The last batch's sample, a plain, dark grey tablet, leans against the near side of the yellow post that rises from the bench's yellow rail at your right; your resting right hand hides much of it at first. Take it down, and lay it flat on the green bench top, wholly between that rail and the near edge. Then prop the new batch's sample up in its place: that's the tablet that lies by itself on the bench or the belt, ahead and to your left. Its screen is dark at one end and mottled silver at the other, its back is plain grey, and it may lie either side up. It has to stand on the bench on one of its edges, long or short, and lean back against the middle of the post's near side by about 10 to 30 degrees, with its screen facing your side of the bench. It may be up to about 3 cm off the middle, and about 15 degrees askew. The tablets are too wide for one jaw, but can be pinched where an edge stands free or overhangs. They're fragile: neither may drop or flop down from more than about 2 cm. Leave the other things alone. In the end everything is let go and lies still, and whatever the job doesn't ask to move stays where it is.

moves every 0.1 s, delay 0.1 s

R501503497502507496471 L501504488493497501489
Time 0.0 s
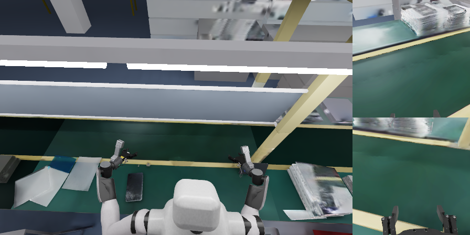C551 R613780387483558580598501520070e598773263 L424779395535557574591499458071e423758268

R502505493504513492471 L501508476487493503489
R495508490505514493482 L502507472486493504493
R496508490505515493500 L503508471485494504500
R496509489505515494500 L502508471485493504500
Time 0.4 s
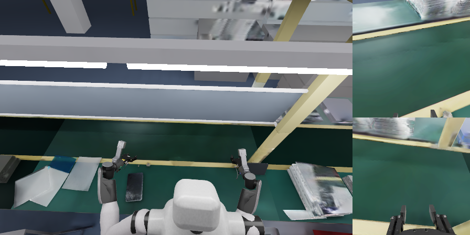C551 R616781385506553585599488501042e586774258 L425783385527571565594494468060e421756265

R496509489505514494500e468495476 L502507472486493504500
R496510489505514493500e476493477 L503507472486493504500
R496510489504514492500 L500512467483494506500e451431492
R495511490504515493500 L500516461479492506500e455425500
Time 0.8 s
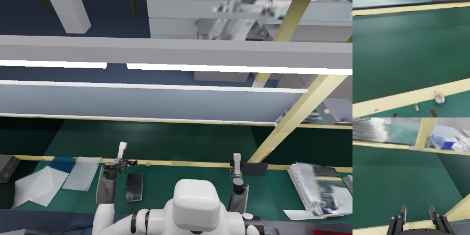C551 R617783381532543585594476477042e572773250 L426784376519581555597492478060e414746262

R496512491504515494500e487494489 L501518456476491507500e463430507
R496512491504514493500e499497491 L501518452475490507500e472441513
R497511491504513491500 L501518450474490507500e477445517
R496511491504514492500 L501517450474491507500e481445522
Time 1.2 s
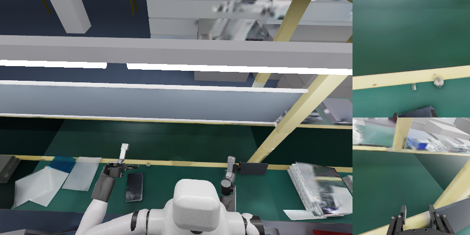C551 R618785376556531577582468453042e566771246 L427788366511592538599492490060e403728263

R496511492504514493500e503502506 L500515454476491507500e485448524
R496507498502507496500e510504505 L499510470484495506500e492465518
R497505499502506496500 L499507480490498504500
R500502496503508495500 L501505482491496502500
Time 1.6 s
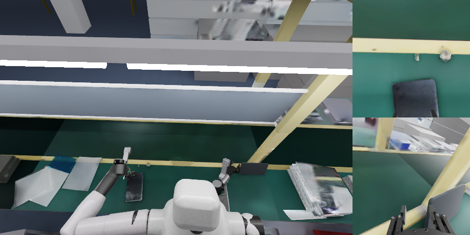C551 R618788373571521568570464438042e567772248 L427793352503599514600497502060e398713269

R497506497502507497500e507504509 L500505484491496502500e498484512
R499504498502506497500e515505508 L499504489494498502500
R500502499503507494500 L497503495497499502500
R500503496503509494500 L499501498
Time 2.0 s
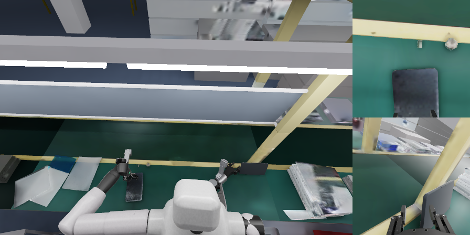C551 R618790371579514559560463429042e568773251 L428794346501600504600499507060e398708273

R498506496503509496500e505504517
R499505496503509496500e511505518
R500502499503508494500
R499503499503508495500
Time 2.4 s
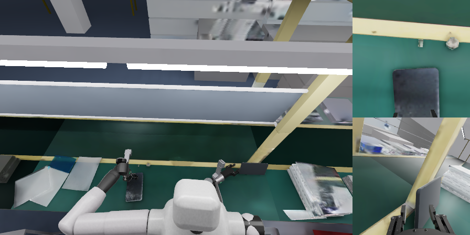C551 R619791368588505548546462419042e569774258 L428794346500600503600500507060e398708273

R499503499502506496500
R499502500501503498500e504501508
Re506501503
R500499502
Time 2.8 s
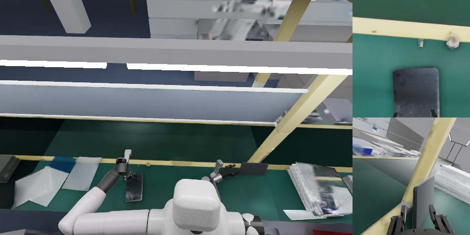C551 R618792367591499541538463415042e569775263 L428794346500600503600500507060e398707274

hold
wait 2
R507500502499504500500 L501506514
R513501504499509500500 L501513528
R514500505500511500500 L496514529
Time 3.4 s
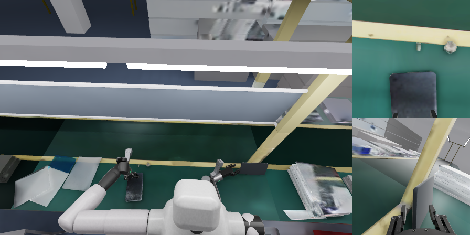C551 R620792368593499538534462414042e569775265 L429796350502600504600498508060e398703279

R513500506500509501500 L496515527499500502500
R513501505500507501500 L498516529
R511500503500507500500 L498515528499499502500
R510500502500505500500 L498516523
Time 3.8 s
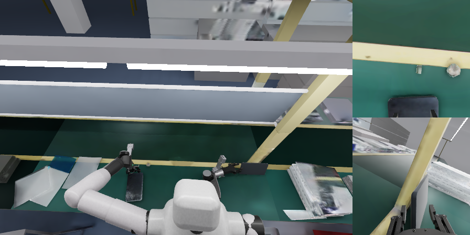C551 R626793369597500526524461411042e567774274 L429802363501600504600499508060e403692298

R509501502501504501500 L499516517
R509501501501503500500 L499514513e505513513
R505500501 L499508507e499514503
R505501500500502500500 L500509502
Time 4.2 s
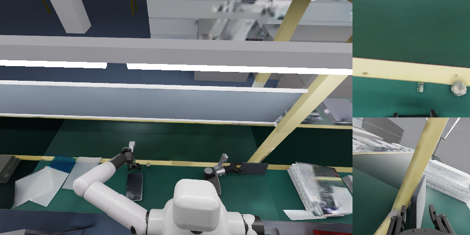C551 R629793370598499521519462410042e566774279 L428807369500600504600500509060e407692307

R507501500 L500510500
R507501500500502501500 L500510500
R506500501 L500507501
R506500501500502500500 L500505501
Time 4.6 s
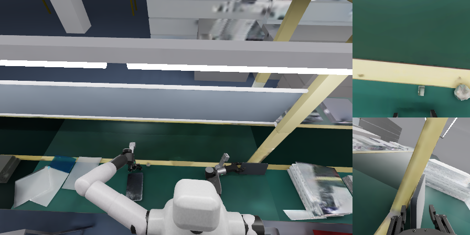C551 R632793370598500519518462409042e566773280 L428811369500600503600500509060e407695308

R507501500500503500500 L500504501e499506499
R507500500 L500503501e499506499
R506500501501502500500 L499504500
R505500501 L499503500
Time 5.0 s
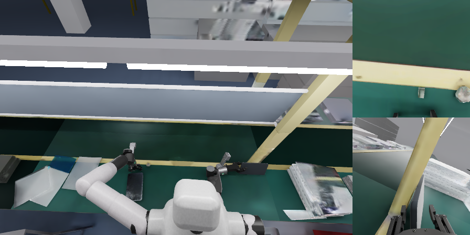C551 R634793371599500516515462409042e566773283 L428813370500600503600500509060e407696309

R502500500
hold
hold
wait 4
R501500499500500500460 L500500496
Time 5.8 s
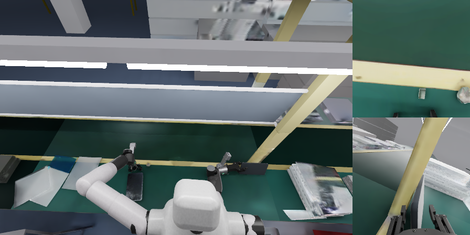C551 R635794371599500515514462409042e566773283 L428813370500600503600500509060e407697308

R501500498500500500460 L500500492
R500500497500500500472 L501500489
R500501498499500500485 L501500489
R500501496500500500486 L501500489
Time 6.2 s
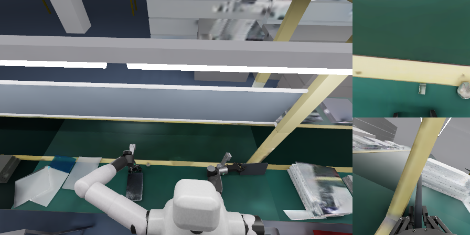C551 R635793370599499515513462409015e566773283 L428813367500600504600500509060e406697306

R500501494501500501486 L501500489
R499501492 L502500480
R499502492 L502501471499501500500
R498502492 L503501468
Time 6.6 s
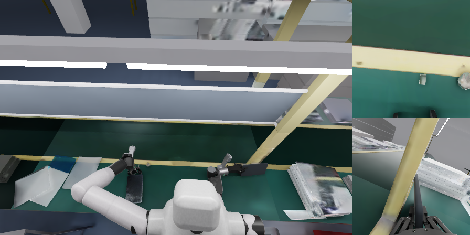C551 R636793366599499514513463408012e566774280 L428813360499600504600501508060e403698300

R498502492 L503500469500501499500
R498500490499498500490 L503500469
R498497489499496500490 L503501469499501499500e492506471
R499494488498496500490 L503500469e493508470
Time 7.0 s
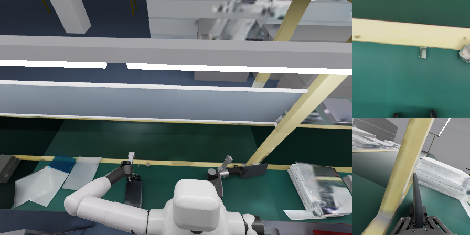C551 R635793364599500517515462409012e566774275 L429813350499600504600501507060e400700289

R500492488498496499490e509503477 L503500471
R499493493499497499490e510502484 L504500481500501499500
R499493494 L503500484
R499493495499498499490 L502500484
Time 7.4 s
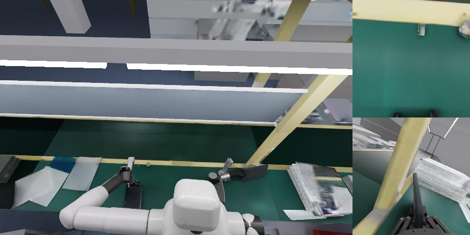C551 R635791360598501521519460410012e568775268 L429813341499600504600501506060e398703279

R500494495 L503500485
R500495496500498499490 L503500488
R499495497 L502500490
R499495496499498499490 L502500491
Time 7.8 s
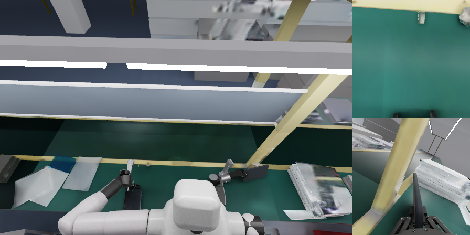C551 R635790358597500523521459411012e569775264 L429813336499600504600500506060e398706272

R499494496e508500490 L502500491499501499500
R500494495499498499490e508500489 L502501491
R500493496499497499490 L502501491
R499495496 L502500492
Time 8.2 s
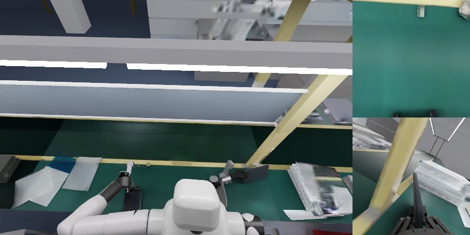C551 R635789356597501526524457413012e571775260 L429813333500600504600500505060e398708269

R499496498 L502500495
R499497500 L502501497
R500497501 L502501498
R500497501 L502500498
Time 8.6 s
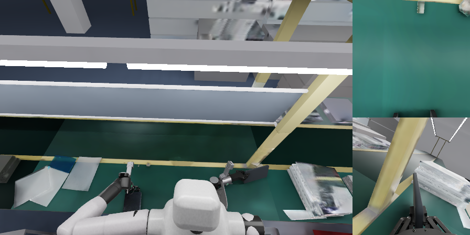C551 R635788355596501527524457413012e571775259 L429813332500600504600500505060e398709267

R500498501 L502500498
L501500498
hold
hold
